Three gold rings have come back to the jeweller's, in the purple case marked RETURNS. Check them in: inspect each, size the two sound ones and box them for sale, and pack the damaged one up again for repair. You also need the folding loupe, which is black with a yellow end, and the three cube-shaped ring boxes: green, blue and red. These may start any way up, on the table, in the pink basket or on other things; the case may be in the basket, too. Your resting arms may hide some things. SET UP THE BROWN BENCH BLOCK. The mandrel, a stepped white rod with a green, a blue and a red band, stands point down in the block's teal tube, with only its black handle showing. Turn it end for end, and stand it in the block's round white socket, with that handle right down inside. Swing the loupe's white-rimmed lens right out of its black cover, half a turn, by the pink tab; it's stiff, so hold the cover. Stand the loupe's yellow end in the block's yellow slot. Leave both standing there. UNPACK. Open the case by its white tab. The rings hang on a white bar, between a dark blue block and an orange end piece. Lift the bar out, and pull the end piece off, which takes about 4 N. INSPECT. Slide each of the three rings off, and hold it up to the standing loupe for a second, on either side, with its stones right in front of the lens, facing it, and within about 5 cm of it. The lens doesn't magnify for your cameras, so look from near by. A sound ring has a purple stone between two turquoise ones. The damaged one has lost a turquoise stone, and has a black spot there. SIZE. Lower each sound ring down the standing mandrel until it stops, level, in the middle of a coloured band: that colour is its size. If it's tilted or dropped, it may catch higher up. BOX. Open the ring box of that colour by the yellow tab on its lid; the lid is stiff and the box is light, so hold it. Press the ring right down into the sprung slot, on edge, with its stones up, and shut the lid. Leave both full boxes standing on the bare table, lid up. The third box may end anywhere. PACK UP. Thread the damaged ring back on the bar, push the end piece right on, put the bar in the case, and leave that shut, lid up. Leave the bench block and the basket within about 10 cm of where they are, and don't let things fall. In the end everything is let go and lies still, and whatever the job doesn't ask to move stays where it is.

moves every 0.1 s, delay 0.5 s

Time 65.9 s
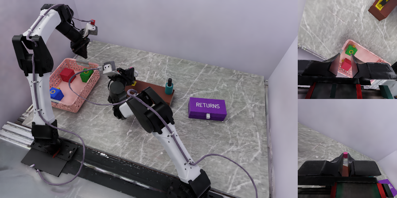C552 R478663427520479596581449472013 L422664451554584510521498402039

R486507503488500469490
R486508504486500465490
R486509504486499464490
R485510504486499464490
R486512504486499464490
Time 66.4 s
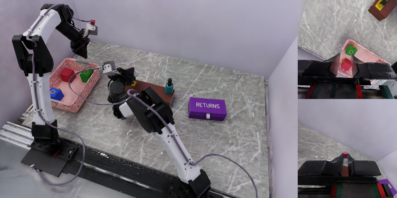C552 R478662427520479596580446472013 L422664451554584510521498402039

R486513504486499464490
R487514504486499464490
R488515503486499464490
R489515503486499466490
